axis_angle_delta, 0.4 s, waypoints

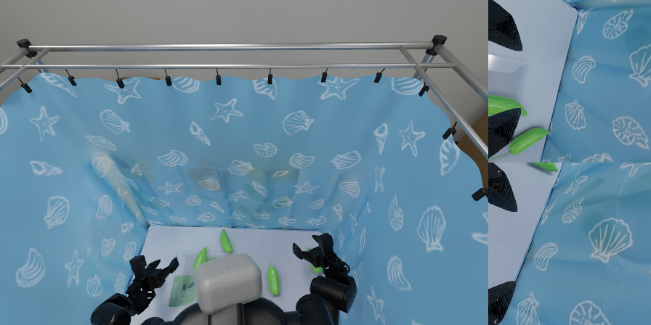R 373 -319 237, 77 26 -58, 30 -95 -3, 92. L 341 303 200, 76 -17 -62, -2 -97 23, 79. Camera -47 -55 1313, 64 -2 -77, -6 -100 -3

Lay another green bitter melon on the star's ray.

left position: -0.4 1.5 0.2; rotation: 0.65 0.01 0.76 0.7; gripper: 8.0
